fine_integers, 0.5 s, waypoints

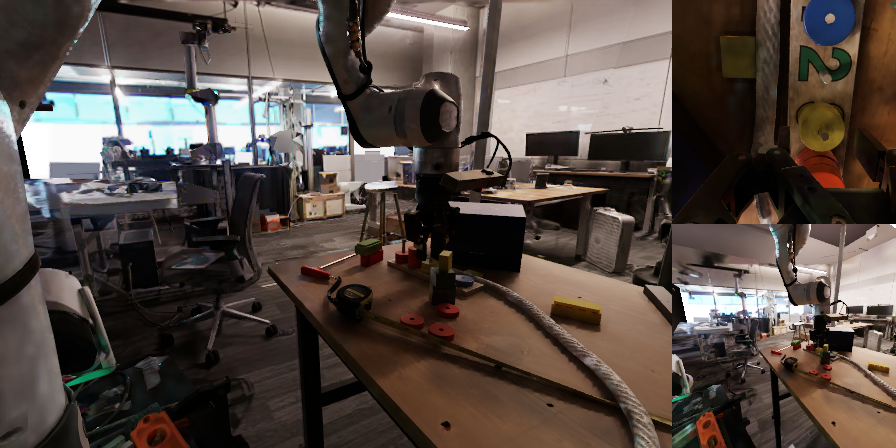R 657 90 51, 1 0 -100, -99 14 -1, 47. Camera 65 -296 269, 64 74 -22, 76 -65 -2
65749,9022,5132,-20562,23617,-104,4743

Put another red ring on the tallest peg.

56777,4835,13271,-17821,25865,-4,4742
